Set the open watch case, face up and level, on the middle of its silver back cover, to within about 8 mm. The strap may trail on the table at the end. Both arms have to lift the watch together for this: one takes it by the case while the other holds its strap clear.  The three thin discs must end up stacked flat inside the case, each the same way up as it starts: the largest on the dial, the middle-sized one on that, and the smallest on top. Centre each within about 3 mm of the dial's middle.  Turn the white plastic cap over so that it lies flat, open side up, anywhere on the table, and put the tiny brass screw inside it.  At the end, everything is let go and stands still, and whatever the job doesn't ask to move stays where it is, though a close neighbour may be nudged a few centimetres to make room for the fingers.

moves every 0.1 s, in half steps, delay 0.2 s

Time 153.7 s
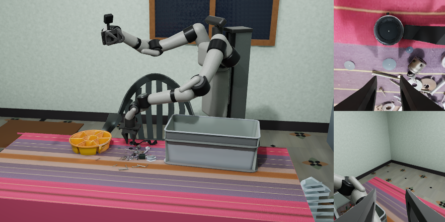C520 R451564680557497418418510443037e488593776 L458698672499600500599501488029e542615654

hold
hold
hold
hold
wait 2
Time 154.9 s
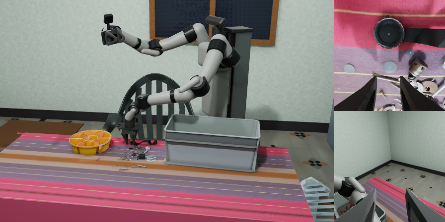C520 R451564680557497418418510443037e488593776 L458700672499600500599501487029e542616655

L500510504
L498508502
L496506502
L496506502
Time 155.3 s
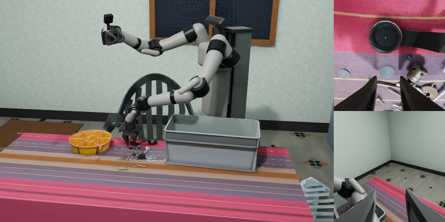C520 R451564680557497418418510443037e488593776 L459702672501600500599499487029e542617656

L496506502
L496508500
L496508500
L496508502
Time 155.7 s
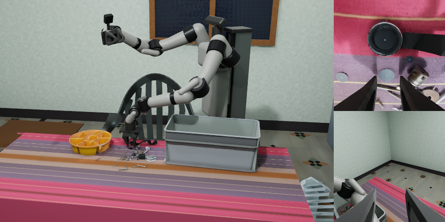C520 R451564680557497418418510443037e488593776 L459703672501600500599499487029e542618656

L496508502
L496508502
L496508500
L494504502
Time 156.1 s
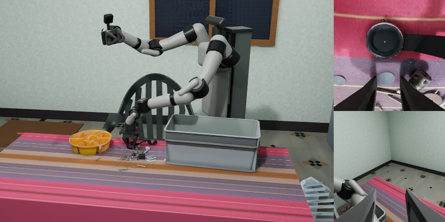C520 R451564680557497418418510443037e488593776 L459705672501600500599499487029e541619657

L496504502
L498504502
L498504502
L498504502
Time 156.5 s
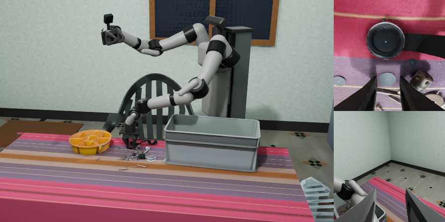C520 R451564680557497418418510443037e488593776 L458706672500600500599499487029e541619657

L498504502
L498504502
L498504502
L498504502
L498504502
L498502502
L498504502
L498504502
L498502502500500504495
L498504502500500504495
L500502500500500502494
L500502500500500500494
L500502500500500500494
L500500502500500500494
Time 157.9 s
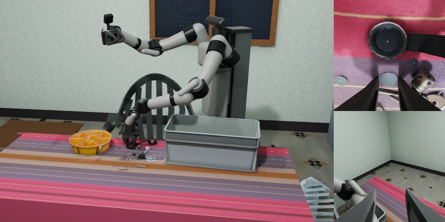C520 R451564680557497418418510443037e488593776 L458706672499600500599501487023e541619657

L500500502500500500494
L500498502502500502494
L502498502502500500507
hold
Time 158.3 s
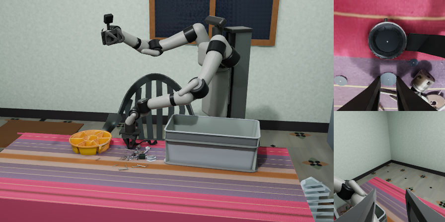C520 R451564680557497418418510443037e488593776 L458706672499600500599501487020e541619657

L502488502
L502476504
L500466504
L502468498
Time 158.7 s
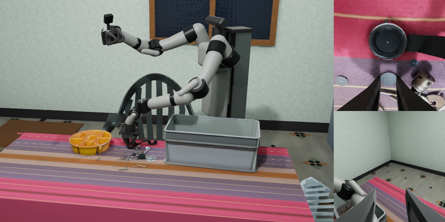C520 R451564680557497418418510443037e488593776 L458705673499600500599501487020e541619657

L504476502
L504482512
L507490520
L505492520
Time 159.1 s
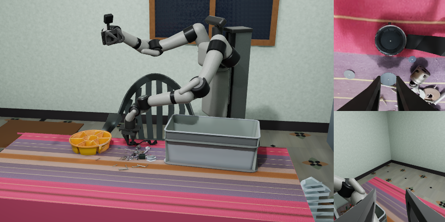C520 R451564680557497418418510443037e488593776 L458701674498600501599502487020e542617655

L504492518
L503492520
L503492520
L506494516
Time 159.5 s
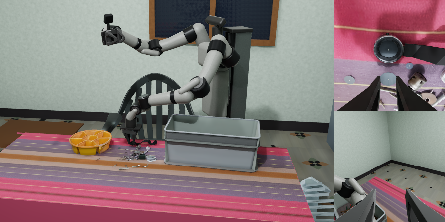C520 R451564680557497418418510443037e488593776 L459701677498600501599502488020e542617655

L504494516
L504494518
L504492518
L504494516
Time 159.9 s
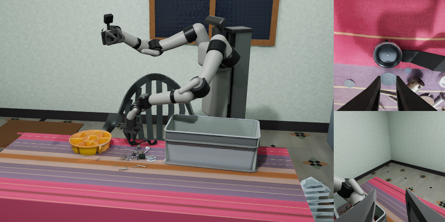C520 R451564680557497418418510443037e488593776 L459701679499600500599501488020e542618656

L504494514
L504494514
L504494510
L504494510
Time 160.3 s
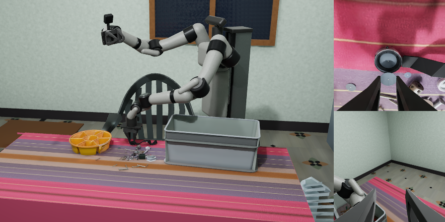C520 R451564680557497418418510443037e488593776 L459701681499600500599501488020e542618656

L504494512
L504494514
L504494514
L504496514
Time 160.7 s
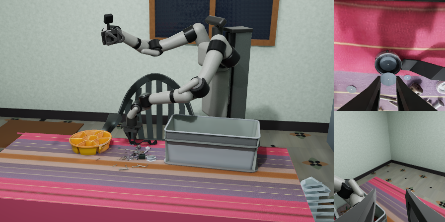C520 R451564680557497418418510443037e488593776 L459701682499600500599501488020e542618656

L504496514
L504494514
L504494510
L504494506
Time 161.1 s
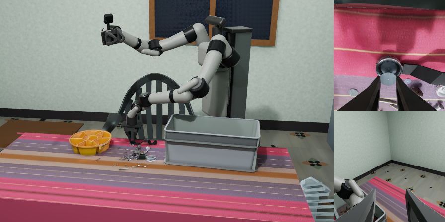C520 R451564680557497418418510443037e488593776 L459701684499600501599501488020e541618657

L504496504
L504496504
L504496504
L502496504
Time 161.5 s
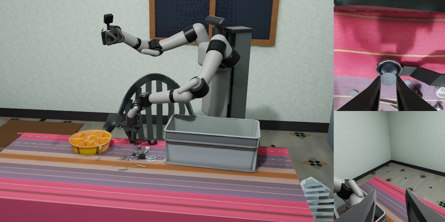C520 R451564680557497418418510443037e488593776 L459700684499600501599501488020e541618657

L500496502
hold
hold
hold
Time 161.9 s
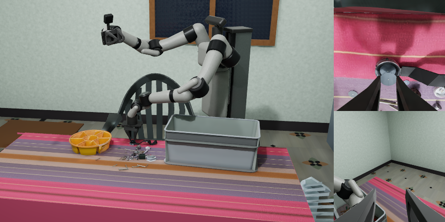C520 R451564680557497418418510443037e488593776 L460700685499600501599501488020e541618657

hold
L500502500
L502506500
L502510498
L502512498
L500512500
L500512500
L502512496
L502512494
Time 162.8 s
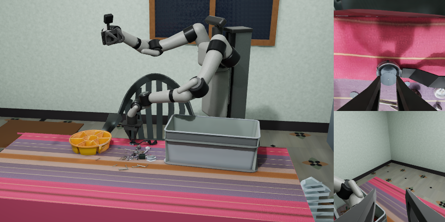C520 R451564680557497418418510443037e488593776 L460700686499600501599501487020e541618657

L500510494
L500508494
L498506496
L498506496
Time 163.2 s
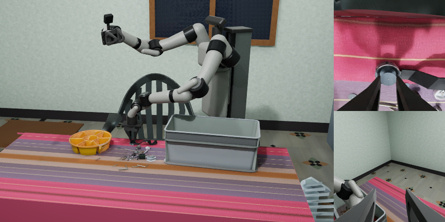C520 R451564680557497418418510443037e488593776 L460701686500600501599500488020e541618657

L500506496
L500506496
L500504496
hold
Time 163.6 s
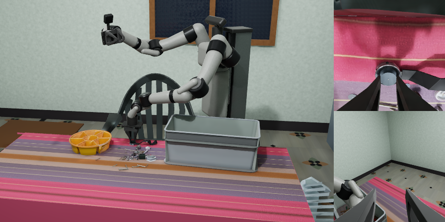C520 R451564680557497418418510443037e488593776 L460701686499600501599501487020e541619657

hold
hold
L500500500498500502514
L500500500500500502507
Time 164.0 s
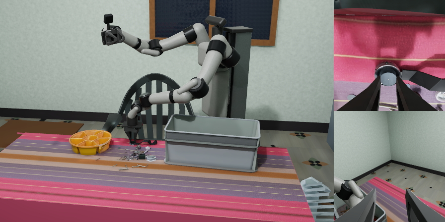C520 R451564680557497418418510443037e488593776 L460702685499600501599501487020e541619657

hold
hold
hold
hold
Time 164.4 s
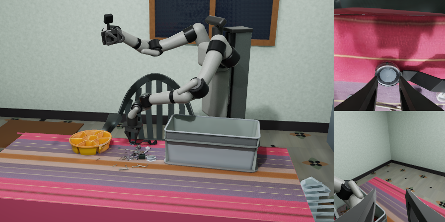C520 R451564680557497418418510443037e488593776 L460702685499600500599501487027e541619657

hold
L498488500
L496478498
L488482494
L480492483
L477496481
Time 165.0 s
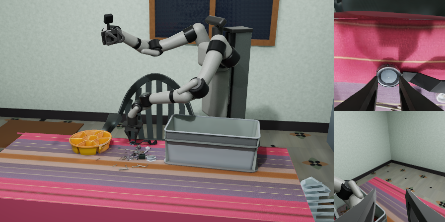C520 R451564680557497418418510443037e488593776 L459701686498600501599502486027e541619657

L475496481
L474494489
L474494485
L480494487
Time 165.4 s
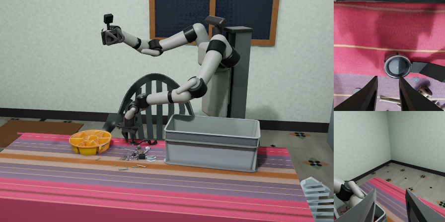C520 R451564680557497418418510443037e488593776 L456701682499600502599502487027e539618659

L482496488
L482496490
L482496490
L484496492
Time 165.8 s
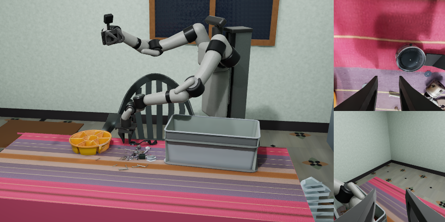C520 R451564680557497418418510443037e488593776 L452702680498600502599502487027e536618661

L486494492
L486494492
L486494492
L488494494
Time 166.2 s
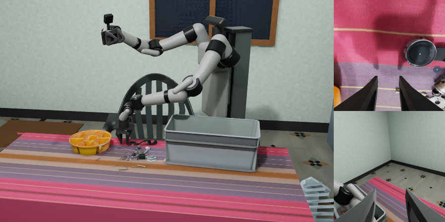C520 R451564680557497418418510443037e488593776 L449702678499600501599502487027e534618664

L490494494
L490494494
L490496494
L490494494
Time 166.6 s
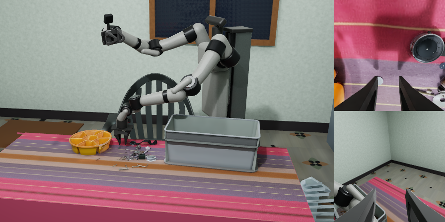C520 R451564680557497418418510443037e488593776 L447702677499600501599501487027e533618665

L490494494
L488494494
L492494496
L492494498
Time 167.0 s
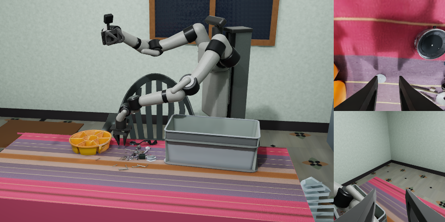C520 R451564680557497418418510443037e488593776 L446702676499600501599501487027e531618667

L490494496
L488494494
L490494494
L492494496
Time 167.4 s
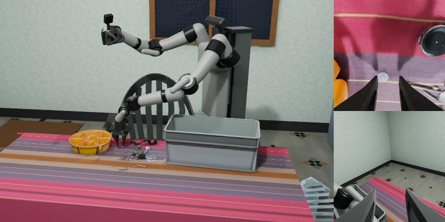C520 R451564680557497418418510443037e488593776 L445702675499600501599501487027e530618668

L494494498
L494494500
L496494498
L496494498
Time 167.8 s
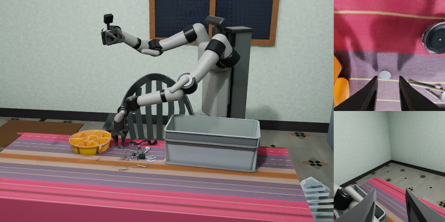C520 R451564680557497418418510443037e488593776 L444702675500600501599501487027e529617669

L498496498
hold
hold
hold
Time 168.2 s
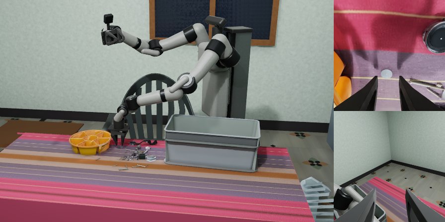C520 R451564680557497418418510443037e488593776 L444702674499600501599501487027e529617669

L500504498
L500508498
L502512502
L500512506
L498510506
L500512504
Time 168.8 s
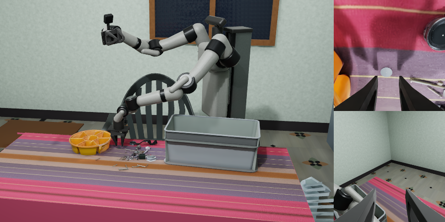C520 R451564680557497418418510443037e488593776 L443702673499600500599501487027e529617670

L502512504
L502514504
L502514504
L502514504
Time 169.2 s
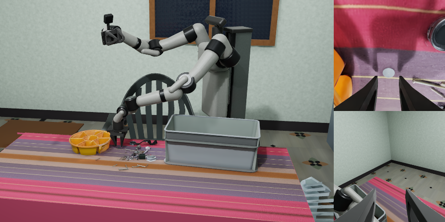C520 R451564680557497418418510443037e488593776 L443703673499600500599501487027e528617671

L502514506
L502514506
L502516506
L502512504
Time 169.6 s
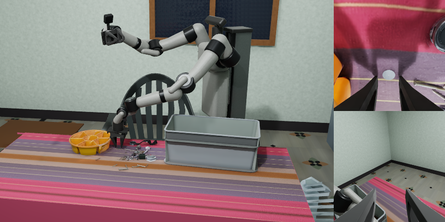C520 R451564680557497418418510443037e488593776 L443704673499600500599501487027e527617672

L504508506
L502506506
L502506504
L502506506
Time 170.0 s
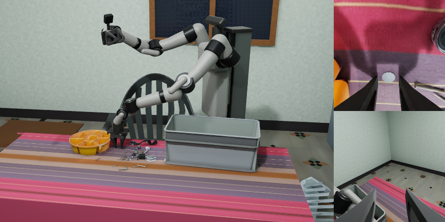C520 R451564680557497418418510443037e488593776 L443705673499600500599501487027e527618673

L502506506
L502504506
L502502504
hold
L502504502
L502504502
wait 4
L502500500
L500500500500500500495
L502502504500500498495
L500500500498500500494
L504498500498500500494
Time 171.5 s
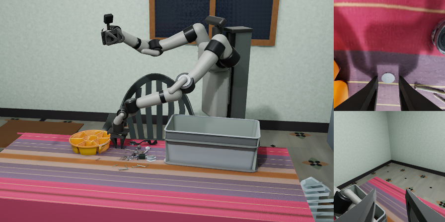C520 R451564680557497418418510443037e488593776 L443706673499600500599501488025e527618673

L504500498500500500495
L500498500500500500494e496498506
L500498500500500500494
L496496502500502500494
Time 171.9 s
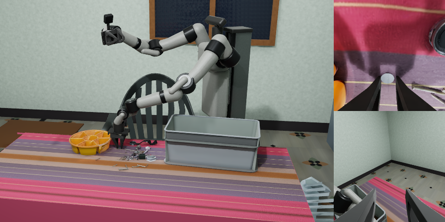C520 R451564680557497418418510443037e488593776 L444706673499600500599501488018e528618672

L494496502500502502494
L496496502500502500495
L496496502500500500495
L498486504500500500507
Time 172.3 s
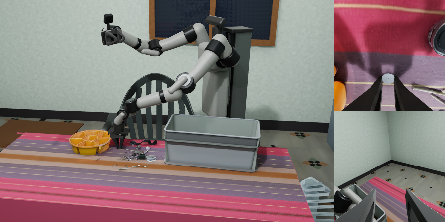C520 R451564680557497418418510443037e488593776 L444706673499600500599501487015e527617672

L498474504
L498464500
L500466490
L508474484
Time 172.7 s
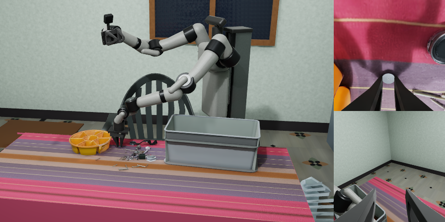C520 R451564680557497418418510443037e488593776 L443704677499600502599502487015e528617671

L514480494
L520486503
L524490501
L526492503
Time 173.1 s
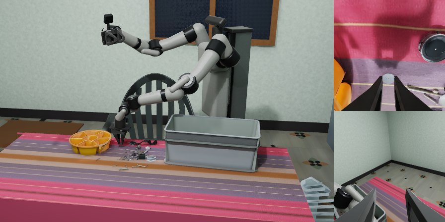C520 R451564680557497418418510443037e488593776 L445701678498600502599502487015e531617667

L526492503
L524492503
L522492501
L520494501
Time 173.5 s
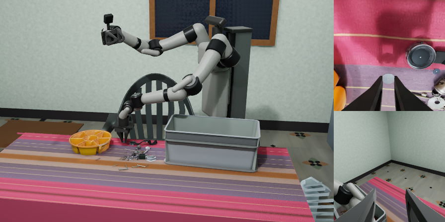C520 R451564680557497418418510443037e488593776 L449700681498600502599503487015e534617663

L518494500
L518494500
L514494498
L512496498
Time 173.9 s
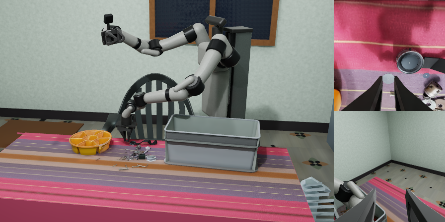C520 R451564680557497418418510443037e488593776 L452700683498600501599503487015e537617661

L512496498
L514496500
L512496498
L510496498
